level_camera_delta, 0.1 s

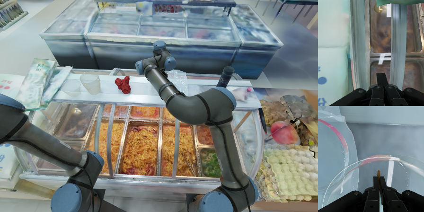R 12 786 834, 0 100 0, -100 0 -1, 4. L -911 844 480, 2 89 45, 100 0 -4, 1. Camera 1406, 2 78 62, 100 -2 0

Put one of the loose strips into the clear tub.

R500501500499500500515 L500500500500500500499
